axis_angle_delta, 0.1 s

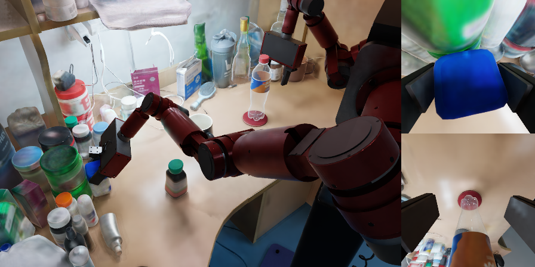R 367 -283 148, 4 18 -98, -95 30 2, 77. L 647 358 85, 47 44 -77, 69 -73 0, 66. Camera 57 750 798, 39 -64 -66, -85 -52 0

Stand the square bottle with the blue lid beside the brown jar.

right position: 0.0 0.0 0.0; gripper: 7.7
left position: -1.6 -0.3 1.6; rotation: -0.98 -0.08 0.19 0.1; gripper: 6.1
